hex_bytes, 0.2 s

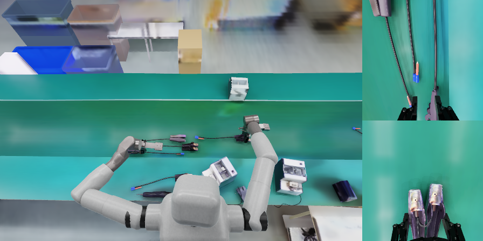R 423 1275 675, 9 99 9, 3 9 -100, 57. L -273 1200 569, 6 94 33, -8 33 -94, 30. Camera 1312, -2 84 55, 100 3 0

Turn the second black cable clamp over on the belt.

80580080B80180E8060157F68B087978575F80290F
